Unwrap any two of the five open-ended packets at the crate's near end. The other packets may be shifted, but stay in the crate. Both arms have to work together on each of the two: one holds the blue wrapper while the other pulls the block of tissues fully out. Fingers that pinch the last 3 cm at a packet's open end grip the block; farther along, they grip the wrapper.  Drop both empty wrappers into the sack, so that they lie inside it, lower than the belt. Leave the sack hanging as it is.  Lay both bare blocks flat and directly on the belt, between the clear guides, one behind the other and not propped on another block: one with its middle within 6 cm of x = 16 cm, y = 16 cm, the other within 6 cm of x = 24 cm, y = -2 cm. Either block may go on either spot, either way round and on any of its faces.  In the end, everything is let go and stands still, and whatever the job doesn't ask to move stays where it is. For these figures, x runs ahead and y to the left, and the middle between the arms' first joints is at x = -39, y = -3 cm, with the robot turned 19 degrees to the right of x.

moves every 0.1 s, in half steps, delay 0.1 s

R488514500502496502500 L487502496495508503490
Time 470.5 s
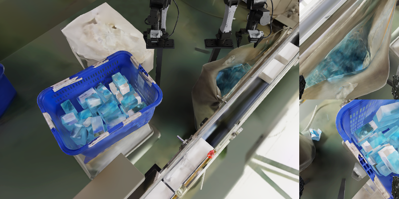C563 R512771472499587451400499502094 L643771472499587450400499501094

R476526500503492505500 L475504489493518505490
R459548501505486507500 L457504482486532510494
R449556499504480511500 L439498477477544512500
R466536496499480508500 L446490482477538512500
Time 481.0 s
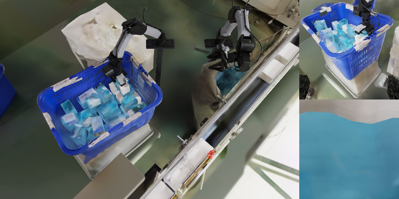C563 R448870478499600501417500444066 L587779451405532498504516599085

hold
R502470498495500503490
R502442498490500508490
R504412499487500506490
R503384492483500505490
R495364483477502506490
R493384484479502504490
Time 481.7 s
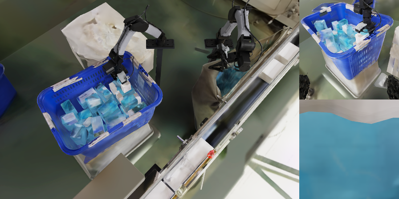C563 R450864479500600499418500443066 L587779451405532498504516599085

R496388489480502498490
R500386488479502494490
R503370486475502491490
R501378484476502496490
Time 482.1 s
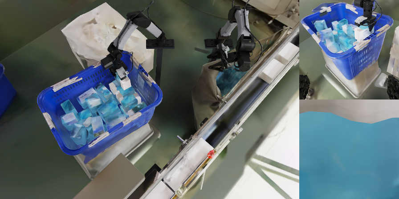C563 R451853478504600494417500445066 L587779451405532498504516599085

R505374483476502496490
R515376484477502492490
R519368487475500489490
R514382488477500494490
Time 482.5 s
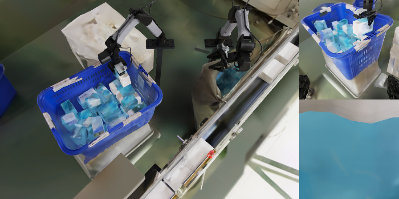C563 R452841477510599487416501446066 L587779451405532498504516599085

R529382487475498491490
R545384486474494489490
R554378481472492485490
R544390482475494491490
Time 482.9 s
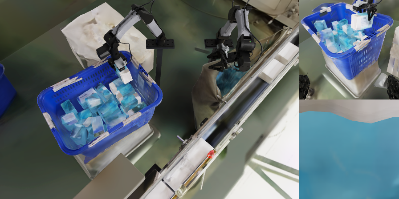C563 R455830475518596480416504445066 L587779451405532498504516599085

R555396479473490491490
R573404479474486489490
R586402475470482486490
R574414475474484489490
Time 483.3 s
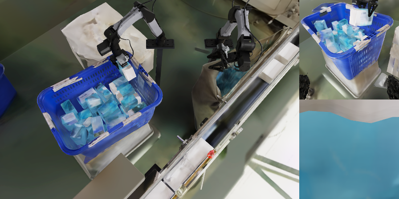C563 R461821474526593474419506442066 L587779451405532498504516599085

R582422472474480489490
R591432472474478487490
R603432470472476487490
R589438478475480489490
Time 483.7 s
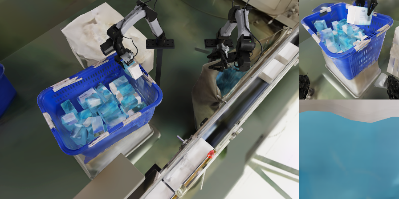C563 R471816470534589470425507435066 L587779451405532498504516599085

R593444480476480487490
R595450479474480487490
R608452477474476485490
R589452478476480487490
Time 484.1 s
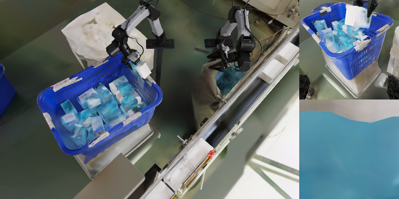C563 R484813467544585469432508427066 L587779451405532498504516599085

R586450477474480489490
R591452478472478487490
R606452477472474485490
R587452477472480487490
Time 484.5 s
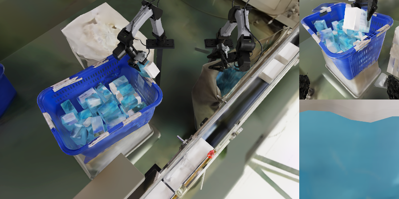C563 R496812464553580471442509419066 L587779451405532498504516599085

R586452477472480487490
R586452477470480486490
R599450471468476486490
R584452477470480486490
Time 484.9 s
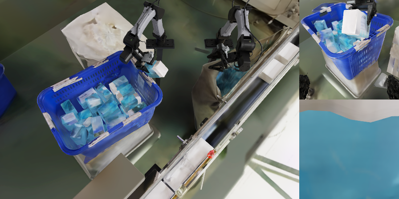C563 R508810462561574473452508413066 L587779451405532498504516599085

R582450476468482486490
R584450475468482484490
R598450473466478484490
R582450476468482484490
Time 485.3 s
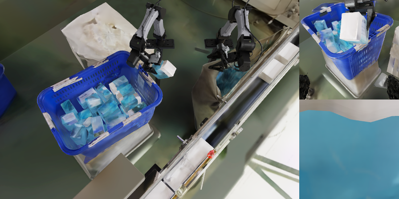C563 R520809459569569476462506408066 L587779451405532498504516599085

R582450476469482482490
R584448475469482482490
R598448473469478480490
R583452479473482481490
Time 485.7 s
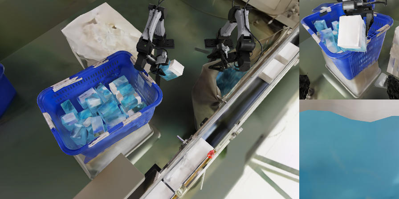C563 R532807456575563479474500404066 L587779451405532498504516599085

R579454478475484479490
R576458475477486480490
R582460474478484478490
R576462475480486478490
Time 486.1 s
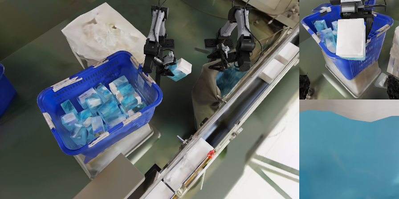C563 R543805453580558483484494402066 L587779451405532498504516599085

R555466477483490481490
R545466478485492483490
R542464479485494483490
R542462479485494483490
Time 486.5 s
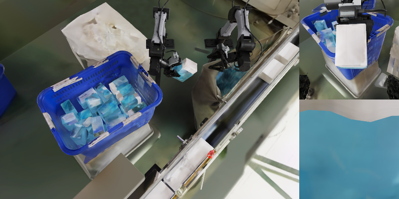C563 R551805452583554487490491401066 L587779451405532498504516599085

R538460480484494485490
R534462482484494485490
R532460481484494485490
R532460481484494485490
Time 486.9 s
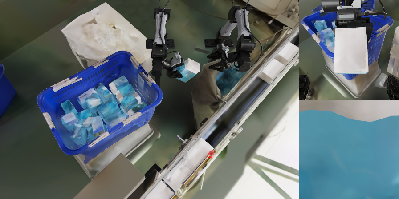C563 R555805451585552488492490401066 L587779451405532498504516599085

R534458482484494485490
R528460483486496487490
R523460486486498487490
R517460487488498488490
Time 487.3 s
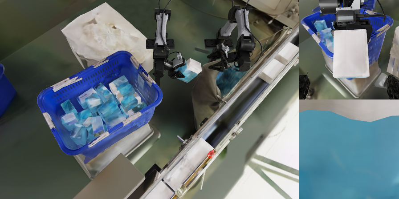C563 R557805450585551489494489401066 L587779451405532498504516599085

R517462487488498488490
R516462489488498488490
R516462491488498488490
R514466492490498490490
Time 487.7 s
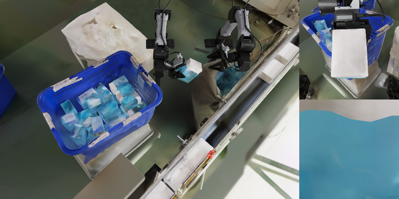C563 R558804450586549489494487401066 L587779451405532498504516599085

R509472494491500492490
R505480497494500497490
R502488500
R500490502
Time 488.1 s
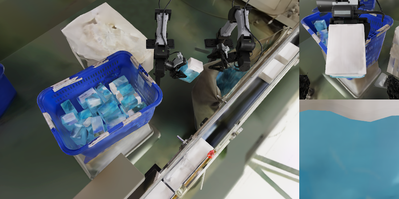C563 R559801448588546488494485401066 L587779451405532498504516599085

R500492502
R500492502
R500492502
R500494502
R500496502
hold
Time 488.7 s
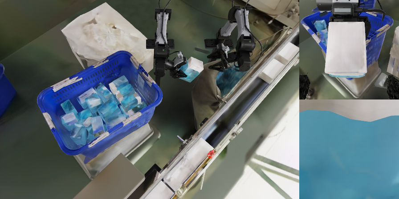C563 R559800449588545487494484401066 L587779451405532498504516599085

hold
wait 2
L478506498
L460512497
L450516495
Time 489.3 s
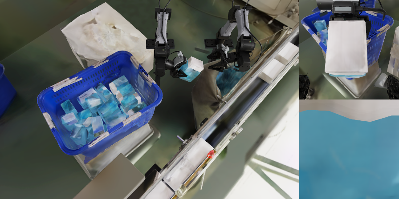C563 R559800449588545487494484401066 L586779451405532499504516599085

L461508491
L473504483
L477502482498494500500
L474504487
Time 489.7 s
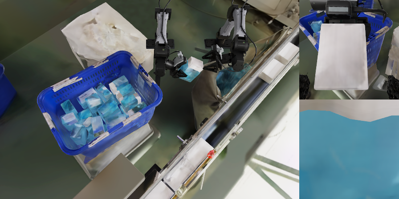C563 R559800449588545487494484401066 L580781452405532500505515599085

L474504489
L477502490
L480502488
L481502491
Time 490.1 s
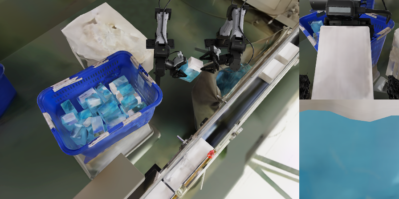C563 R559800449588546487494484401066 L576783451405532500504514599085

L479502490
L485500491
L492498490
L496496491
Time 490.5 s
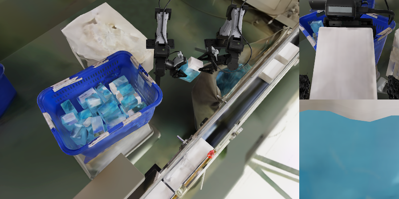C563 R559800449588546487494484401066 L574784451405532500504514599085

L497496493
L497496493
L497496493
L497496495
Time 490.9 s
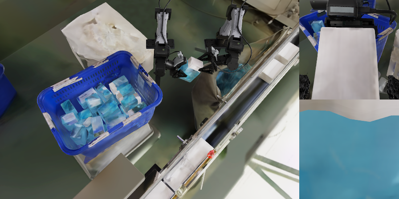C563 R559800449588546487494484401066 L574783450405532499504514599085

L498496498
hold
hold
hold
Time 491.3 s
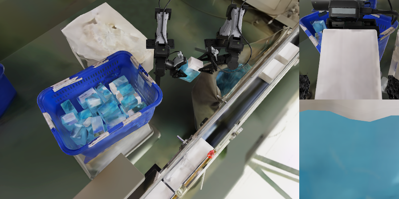C563 R559800449588546487494484401066 L573783450405532498503515599085

hold
hold
L500502500500500500460
L500502500500500500460
L500502500500500500460
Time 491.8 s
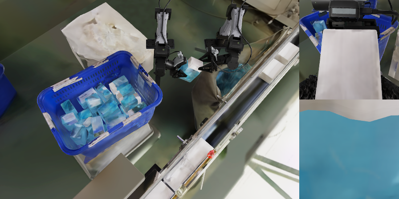C563 R559800449588546487494484401066 L573783450405532498503515599060

L500502500500502500460
L500502500500502500460
L500502500500502500460
hold
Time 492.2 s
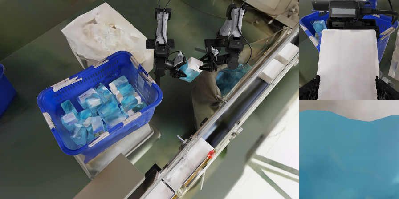C563 R559800448588546487494484401066 L573783450405532498503515599054

hold
R494508499 L506488503
R490516498 L513474504
R484530497 L525450507
R477544494 L531438508
R477552494 L527444509
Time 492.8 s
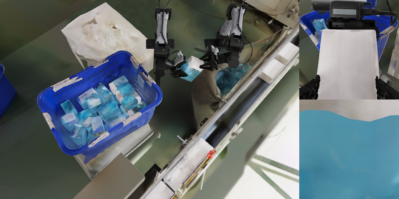C563 R560798449590542488495482402066 L574780450406535498503515599054

R467568492506504509490 L529446509499504508490
R465574492508504510490 L525456509503502509490
R465580492508504510490 L525458507504502509490
R467580494511504508490 L524462504506502509490
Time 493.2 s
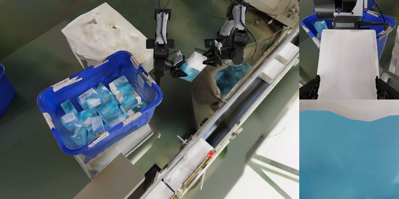C563 R559799448590541487496479402066 L578773452407536497504519598054

R470574495511504508490 L518470501506502509490
R472570495511504508490 L516478501507502507490
R472566495511504508490 L514482499507500507490
R472566495511504508490 L514482499507500507490
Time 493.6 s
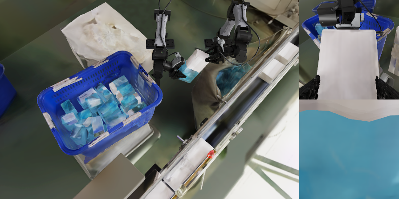C563 R558802448590542487496480402066 L580768453407536497505519598054

R472568495511504508490 L515480497506500509490
R472568495511504508490 L515480497506500509490
R474564495511504508490 L513484496508500510490
R476562498511504508490 L509490496509500508490
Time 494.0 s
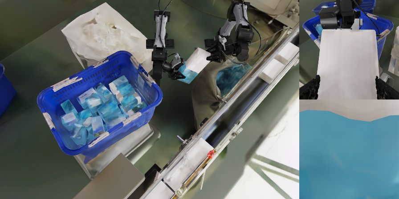C563 R557803448590542487496479402066 L581766453407536497505519598054

R478558498511504508490 L507494495509500508490
R478556498511504506490 L505496495507500507490
R480554498511504506490 L505498493507500507490
R480554498511504506490 L505498493507500507490
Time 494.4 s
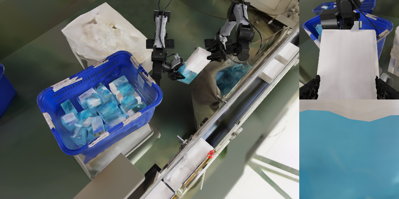C563 R556804448590543487496479402066 L581765453407536497505519598054

R484546499509504506490 L505498495507500507490
R492526499506502503490 L500496498505502507490
R498508500 L498494502
L498494502
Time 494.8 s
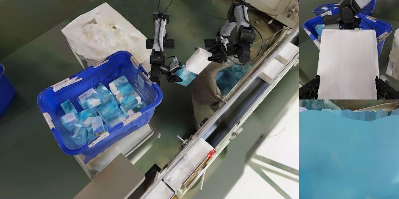C563 R554811448588546488495484401066 L582765452406533498504516599054

hold
hold
hold
hold
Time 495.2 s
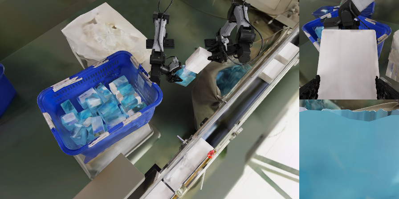C563 R554811447588546488495484401066 L582764453405532499504516599054

L518496491500490502490
L536490482499482504490
L560484472500468510490
L572468470497460514490
L554456483492468513490
R517496507501504496490 L553442479487466514490
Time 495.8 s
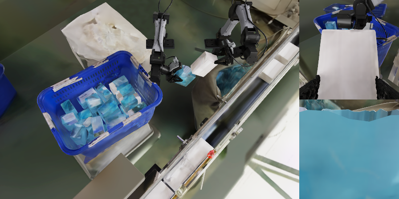C563 R554811447588546488495484401066 L592767448406529486488510599054

R532494514499510492490 L558444474487464514490
R534488516499510492490 L547460478492470511490
R554460516490514488490 L558456470490464512490
R573442513483518483490 L563452467490462512490
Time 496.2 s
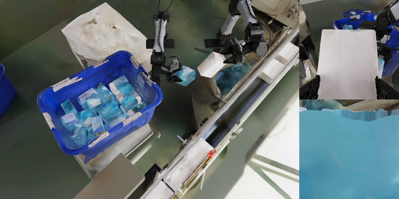C563 R556816451588545486490490401066 L601762444408523470471509595054

R565446514485516483490 L549458476490468510490
R564442504485518481490 L560448472488464510490
R564440493484522479490 L565450469488462508490
R562446503485520481490 L562454473489462506490
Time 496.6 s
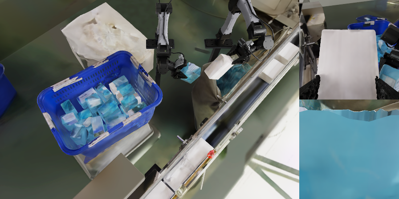C563 R565815456589541479481491402066 L609759440412518457457505590054

R561442501483522483490 L575456467489460506490
R557436490481524482490 L579458466489460504490
R558438494481526482490 L588458463489458504490
R560436497481528482490 L592460462489460502490
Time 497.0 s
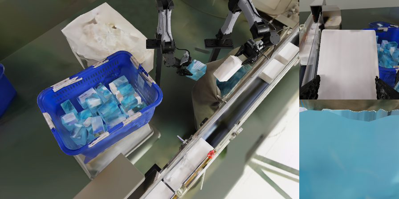C563 R574815461590535473474494404066 L621756436418513444444501583054

R558434496479530480490 L593466460492462501490
R556430496477532480490 L595470456494464501490
R537432486477526482490 L572474460492472499490
R537428486477528480490 L575478459492476497490
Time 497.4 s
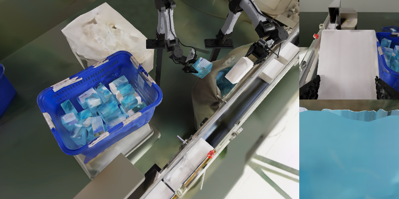C563 R584815466589532466466495406066 L634754433425511434434498575054

R539428489477530480490 L580480460493480495490
R552432503480528478490 L595478458495480495490
R535430496479524480490 L572486470497484495490
R535426488478528478490 L565498475501488494490
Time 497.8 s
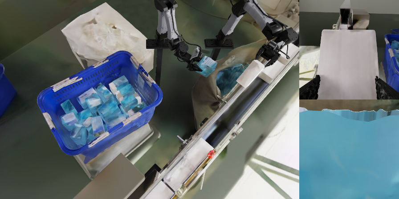C563 R591814468587529460459496409066 L646752427431511429428498569054

R539426487478530476490 L566504473503490492490
R553432497478530474490 L579504468503492492490
R558438492483532472490 L557536464513488486490
R558448484485536471490 L527566462520488479490
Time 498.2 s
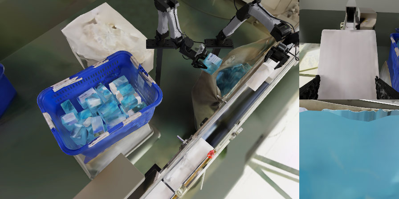C563 R600811471585523453453494412066 L657752423433513427426497567054

R551446477485534471490 L500576465525488476490
R551436467483534470490 L480584462527488472490
R555420455480532466490 L474590463528486469490
R559414456480530466490 L476588463526486466490
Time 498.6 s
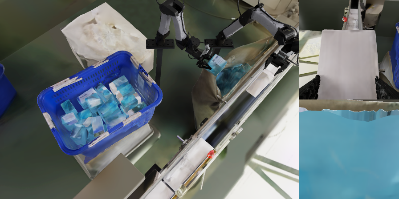C563 R608816471580523445445495417066 L657762419435526428425494566054

R559422454482526466490 L477588459527486464490
R556430451483524469490 L480588454527486464490
R554434451485522469490 L482584454525486464490
R551436452485520471490 L482580454525486464490
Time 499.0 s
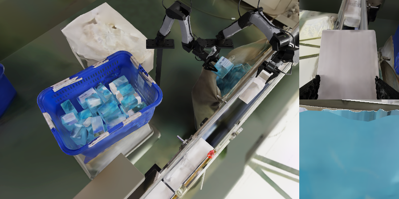C563 R618816466577518438438496422066 L650775414440544433423493564054

R548436458485516471490 L485572457523488465490
R543436463487516473490 L489562459520488467490
R536438468487514473490 L494554464518488471490
R528436479486512475490 L501540474513490476490
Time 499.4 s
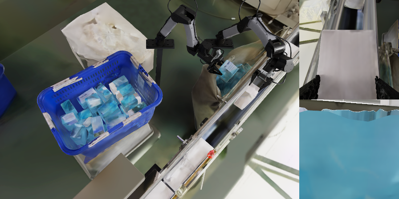C563 R624816460574515435434496425066 L645785408446558439422493562054

R526438482488510475490 L504532476508490479490
R523438484488510475490 L506526479506490481490
R523438484488510475490 L504522478506492481490
R521440486488510477490 L500520476505492483490
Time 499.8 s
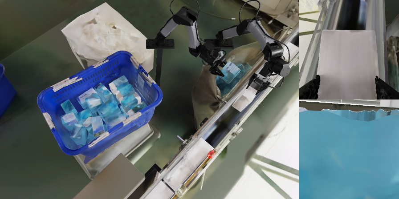C563 R627817458573513433433497426066 L643790407450565442421494561054

R521440487488508477490 L500518476503492482490
R521438487488508477490 L502522480505492485490
R521438487488508477490 L502520478505492485490
R518438489490508478490 L504516478503492484490
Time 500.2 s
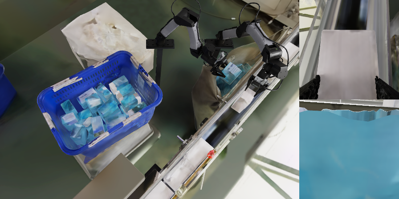C563 R629817456573513432432497427066 L642792405452568444421494561054

R516440493490508478490 L507512483501492486490
R513440494490508478490 L508510487500492488490
R511444496489508480490 L510506488498492489490
R511442496489506480490 L511506486498492489490
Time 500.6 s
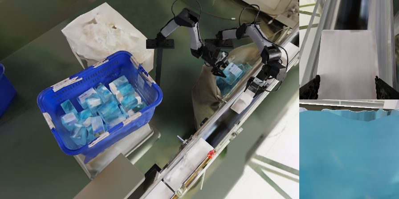C563 R630817456572512432432497427066 L641793404454570445421495561054

R511440496489506480490 L508506487498494489490
R509444496489506480490 L510506488498494489490
R505458497493504484490 L508504487497494491490
R500474498496502491490 L506502487497496493490
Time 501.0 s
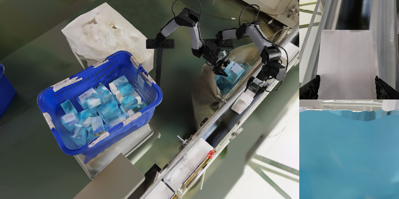C563 R631812455571506430430499428066 L642794404456571445420496560054

R498486498 L504500489497496495490
R498494500 L504498491
R500496500 L503496492
L501498496
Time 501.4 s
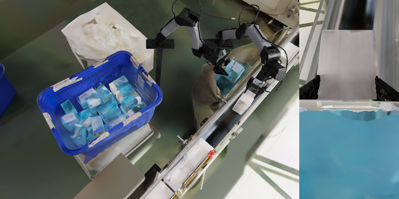C563 R631810455571503429429500429066 L642794403459572444419499558054

hold
hold
hold
hold
